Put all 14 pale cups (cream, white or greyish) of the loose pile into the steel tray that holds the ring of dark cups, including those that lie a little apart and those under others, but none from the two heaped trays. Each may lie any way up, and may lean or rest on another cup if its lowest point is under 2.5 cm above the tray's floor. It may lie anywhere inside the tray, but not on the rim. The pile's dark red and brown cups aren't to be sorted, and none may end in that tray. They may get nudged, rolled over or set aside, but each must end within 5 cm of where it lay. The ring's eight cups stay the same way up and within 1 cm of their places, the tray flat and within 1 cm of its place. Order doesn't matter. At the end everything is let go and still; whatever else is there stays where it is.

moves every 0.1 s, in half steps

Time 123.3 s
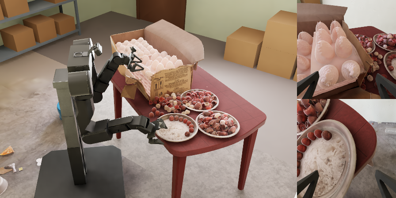C534 R526788584576564510479540411099e417786579 L492734698592537513514501401100e405783700

R511490522492486503460
R520482543485474508460
R533470553479468507463e572494446
R535470553479466507483e581490441
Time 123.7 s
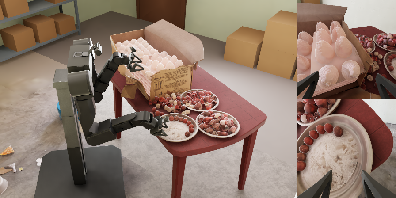C534 R529785592571569516492531405049e425785575 L492734698592537513514501401100e405783700

R531480553477464509500
R531486555479468509500
R532488559481468509500
R532492557479466509500e581474471
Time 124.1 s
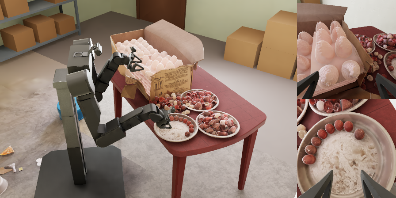C534 R534782604561576522513518403048e439782570 L492734698592537513514501401100e405783700

R531498553479468509500e581470471
R531500553476466511500
R529502555478468511500
R531500555479468509500
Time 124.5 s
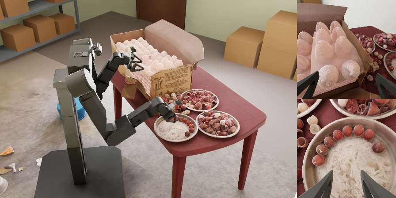C534 R540781615551582524535505407048e455776568 L492734698592537513514501401100e405783700

R529502553478468511500
R529504551478468513500
R531502551478468511500e581446501
R531502553478470511500e580442505
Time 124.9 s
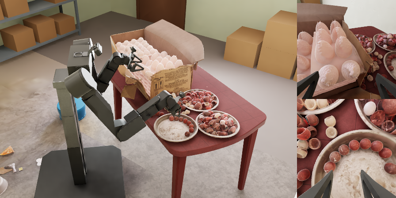C534 R546780627540588524556497417048e469768570 L492734698592537513514501401100e405783700

R530504547474470511500
R530504547476470511500
R527506552478468513500
R526506562478468513500e571422538
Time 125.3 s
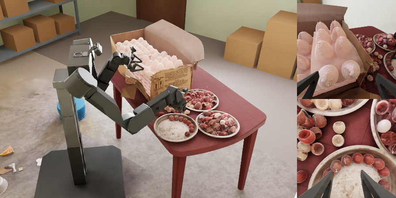C534 R552780635529594518574490433048e482756573 L492734698592537513514501401100e405783700

R514506546487482508500e549444523
R514512532485484506500
R510524530485480508500
R513522536484482510500
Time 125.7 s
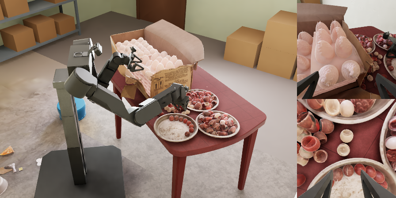C534 R555782641523597512582488445048e490746578 L492734698592537513514501401100e405783700

R506506529493490505500
R502514516495496503500e519470509
R499524508495496503500e516474502
R506524497490496501500
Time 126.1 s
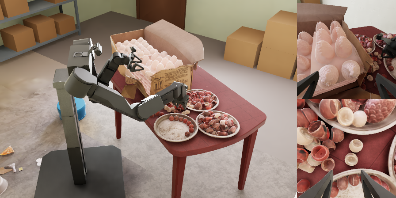C534 R555785647520597513586489449048e493741581 L492734698592537513514501401100e405783700

R511516491
R506514497
R504516501
R506514501494498499500e511478506
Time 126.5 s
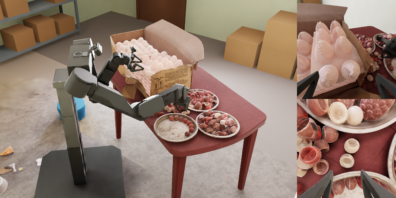C534 R557788646520597512585489449048e494740582 L492734698592537513514501401100e405783700

R503510505494496499500e513476506
R504502499494498499500
R503500496
hold
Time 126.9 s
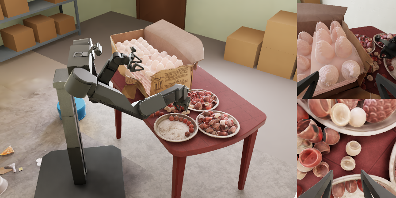C534 R557788647520597511586488450048e496737582 L492734698592537513514501401100e405783700

hold
hold
R508522499
R514544500
R508548499
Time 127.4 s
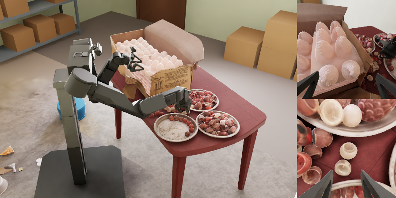C534 R560792645521597511585487449048e496736583 L492734698592537513514501401100e405783700

R497540506
R497518510
R497504508
R499496510500498500495
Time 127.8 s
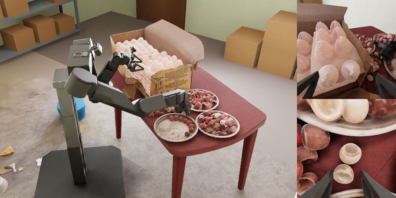C534 R560797645519598510585488449047e496736586 L492734698592537513514501401100e405783700

R499496510500498498495
R497496510500498500492
R494498511500498500492
R496498512502498500492
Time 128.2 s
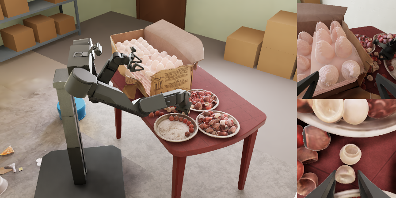C534 R560797646519598510585488449036e496736586 L492734698592537513514501401100e405783700

R497498510500498500492
R500500502500500500492
R500500500500500500492
R500500498500500500492
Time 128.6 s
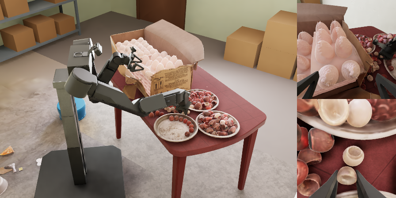C534 R559797646519598510586488450030e496736586 L492734698592537513514501401100e405783700

R500500500500500500495
R500500498500500500495
R506484501500500500506
R512468504
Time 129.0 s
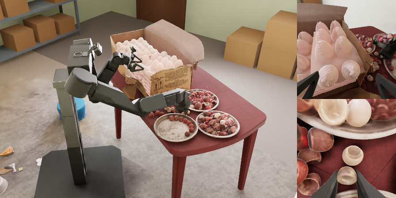C534 R560796646519598509586488450030e496735586 L492734698592537513514501401100e405783700

R512456504
R505454507
R499456506
R504452501
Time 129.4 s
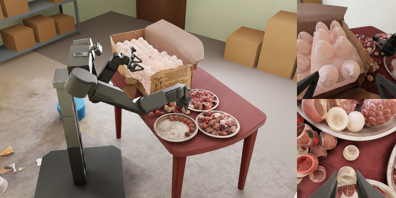C534 R559789648519598509587488452030e497733586 L492734698592537513514501401100e405783700

R506464501
R511480493e506488485
R508496487e506490485
R511500477
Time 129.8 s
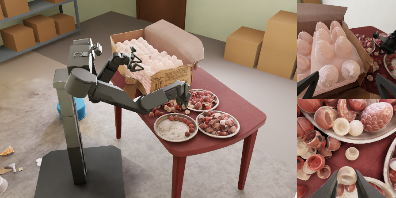C534 R559785650519598511587489452030e498731586 L492734698592537513514501401100e405783700

R509502479
R506500483
R506500487
R503500494
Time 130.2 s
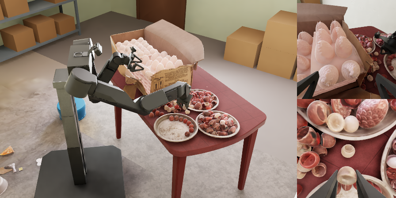C534 R560785648519598510586488451030e498732584 L492734698592537513514501401100e405783700

hold
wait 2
R476494484502502498500
R452488467504504499500
R448494468508500499500
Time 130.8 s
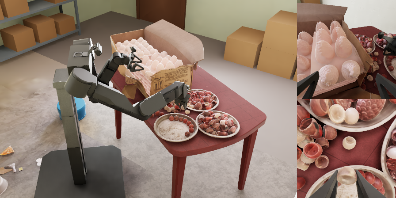C534 R556783643520597510585488449030e496737577 L492734698592537513514501401100e405783700

R445496472508502499500
R441486476510504497500
R435482473513502496500e475526422
R453496475506502499500e489504438
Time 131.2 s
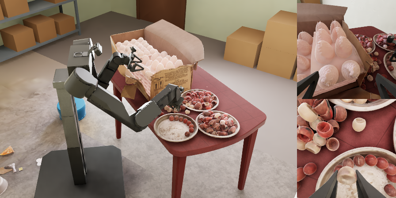C534 R545782637520597516582492444030e490745565 L492734698592537513514501401100e405783700

R454500465499498494500
R443498472505502497500
R426504467506500497500e469518431
R452508471e486496443
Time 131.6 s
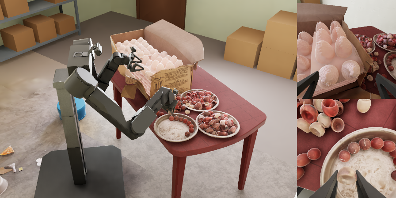C534 R536782632522596518580492441030e486747555 L492734698592537513514501401100e405783700

R467520477500498498500
R475530492504502499500
R469540494
R474544484502502502500e491498475
